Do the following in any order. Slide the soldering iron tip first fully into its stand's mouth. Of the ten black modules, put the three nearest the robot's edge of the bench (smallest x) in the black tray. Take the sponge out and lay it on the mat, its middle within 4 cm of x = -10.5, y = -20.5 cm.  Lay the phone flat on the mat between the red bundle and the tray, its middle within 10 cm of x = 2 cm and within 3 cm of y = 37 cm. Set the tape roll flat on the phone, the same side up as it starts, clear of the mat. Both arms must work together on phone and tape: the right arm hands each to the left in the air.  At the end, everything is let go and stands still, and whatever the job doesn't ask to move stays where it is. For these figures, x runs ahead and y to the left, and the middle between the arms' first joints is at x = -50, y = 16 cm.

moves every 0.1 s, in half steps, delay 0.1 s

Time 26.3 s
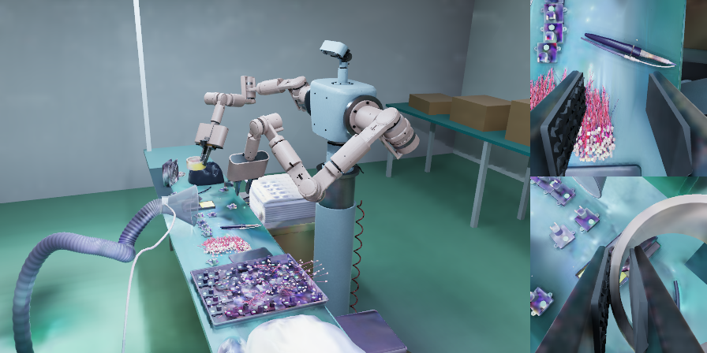C520 R429674762476582448409500542010e479617867 L478674677481588543592500539035e539643610

R536464457498464500491 L482464527522528505500e489468483
R536464457498466500491 L480462524522528505500
R530470464498466500491 L485468521522526503500
R523476470500466500491 L488474518522526501500
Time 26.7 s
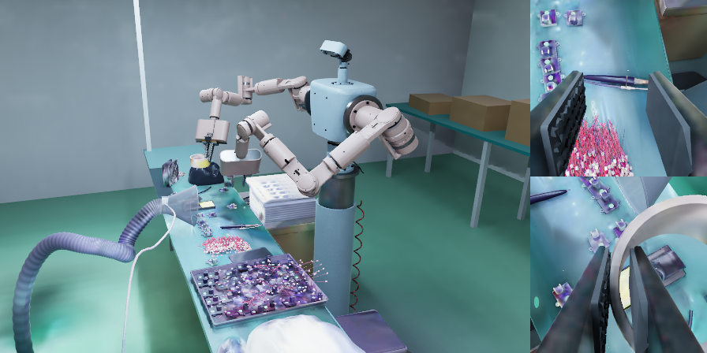C520 R437667753490582444401500516010e475616861 L474667682490580559599500517035e537638608

R512488484500482498491 L494486509514514501500
R504494493 L499494504
hold
hold
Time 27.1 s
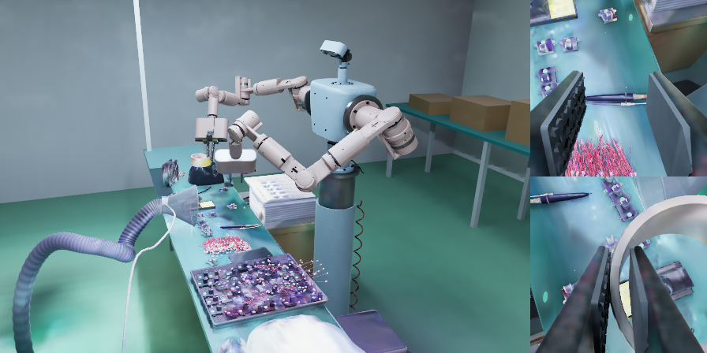C520 R439665750498582443400501505010e472617857 L473665684494575566600501508035e535635609

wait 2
R506506491e497504493
R524520462502496498491e488514471
R551536427507492497491e475528435
R576544394509490498491e469540405
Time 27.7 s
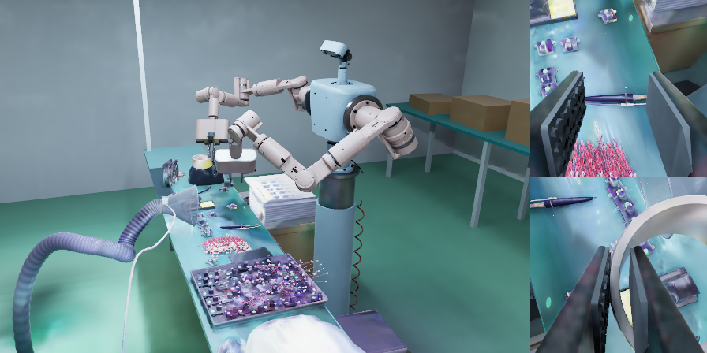C520 R443668743499583444400502503009e470620849 L473664684494575566600501508035e535635609

R599546372506488499492e472550382
R617540357504486501492e482554367
R628528354500488500492e492552355
R633512357496490501492e506548358
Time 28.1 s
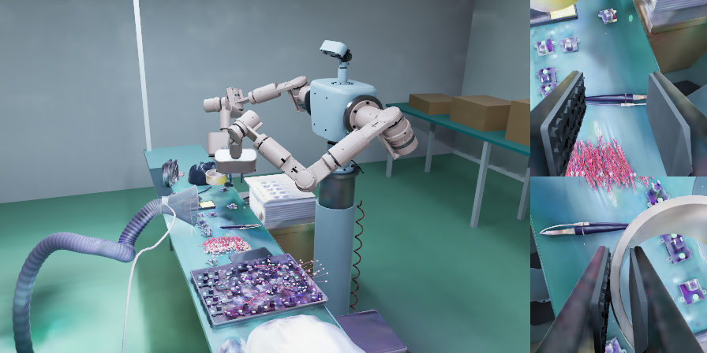C520 R465676715504585447400503497009e466629825 L473664684494575566600501508035e535635609

R630498371493490503492e516540366
R618486390491492502492e523530384
R594482416491496502492e523522413
R560486449494496501492e516512446
